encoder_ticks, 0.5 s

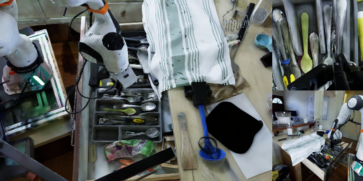R joints -12 14 -18 -155 22 168 -22, 327 -228 -99, 0 0 -100, 51 86 0, 7. Camera 208 -688 808, 18 42 -89, 92 -39 0
1912,2203,1839,288,2302,3957,1802,7

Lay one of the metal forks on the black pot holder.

1911,2210,1841,292,2303,3959,1801,0
